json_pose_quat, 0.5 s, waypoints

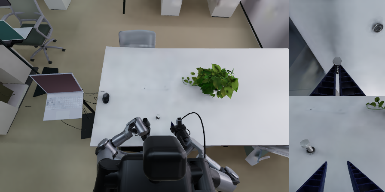R 365 -225 121, 81 13 -57, 16 -99 0, 46. L 264 -5 63, -5 -22 -97, 97 -23 0, 9. Camera 48 51 1256, 45 -2 -89, -2 -100 1
{"right": {"position": [0.365, -0.225, 0.121], "rotation": [0.035, -0.883, -0.071, -0.463], "gripper": 0.046}, "left": {"position": [0.264, -0.005, 0.063], "rotation": [0.071, 0.779, 0.617, -0.089], "gripper": 0.009}}

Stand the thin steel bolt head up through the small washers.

{"right": {"rotation": [0.034, -0.883, -0.071, -0.463], "gripper": 0.047}, "left": {"position": [0.279, -0.001, 0.063], "rotation": [0.004, 0.967, 0.253, -0.016], "gripper": 0.000}}
